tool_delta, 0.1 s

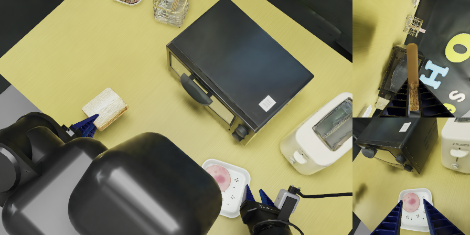R 200 987 86, -7 62 78, 90 38 -23, 41. L -226 1046 293, 60 14 79, -25 -90 35, 15. Camera 1178, 0 96 27, 100 0 0

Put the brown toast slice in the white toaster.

R518486502503489502499 L469507516495489493485
